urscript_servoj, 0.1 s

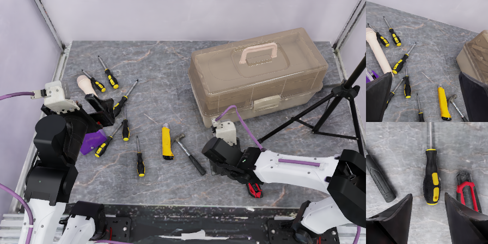R joints 58 84 42 -18 28 38, 208 -75 48, 62 13 -77, 22 -98 1, 47. L joints -7 32 45 -21 -5 -19, 257 276 307, 99 -4 -16, 1 -95 32, 89. Camera -169 17 962, 50 3 -87, 2 -100 -3
servoj([1.0159, 1.4602, 0.7266, -0.3213, 0.4910, 0.6652]) # right
rq_move(121) # right
servoj([-0.1195, 0.5650, 0.7821, -0.3707, -0.0848, -0.3343]) # left
rq_move(1) # left

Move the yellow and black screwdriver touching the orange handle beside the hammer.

servoj([0.9923, 1.4906, 0.6818, -0.2434, 0.4788, 0.6486]) # right
rq_move(123) # right
